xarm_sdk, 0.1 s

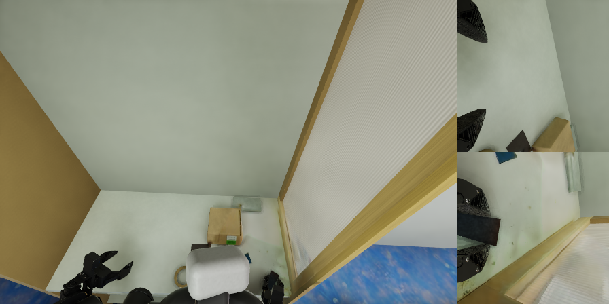R 238 -276 17, 80 -24 -55, -29 -96 0, 42. L 264 437 159, 74 -33 -59, -41 -91 0, 92. Camera -51 -26 1205, 70 1 -71, 4 -100 3
right.set_servo_cartesian([238.4, -276.0, 16.8, 179.6, -56.7, -16.5])
right.set_gripper_position(382)
left.set_servo_cartesian([264.4, 437.4, 159.1, -179.7, -53.9, -24.2])
left.set_gripper_position(850)

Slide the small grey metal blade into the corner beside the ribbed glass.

right.set_servo_cartesian([262.6, -290.1, 23.9, 180.4, -57.6, -21.0])
right.set_gripper_position(173)
